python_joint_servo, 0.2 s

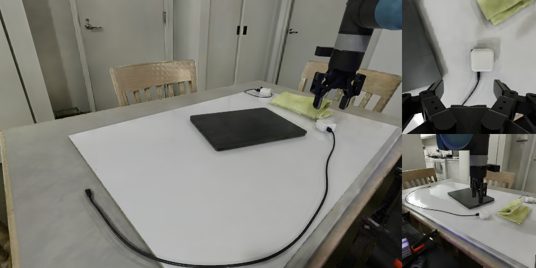R joints -222 -82 127 -135 -90 -7, 413 -192 100, 0 0 -100, -57 -82 0, 74. Camera 193 511 307, 66 -59 -46, -64 -76 5
arm.servo_j([-3.876, -1.433, 2.214, -2.348, -1.570, -0.125])
arm.gripper.move(0.074)

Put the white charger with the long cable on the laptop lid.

arm.servo_j([-3.918, -1.427, 2.198, -2.344, -1.572, -0.301])
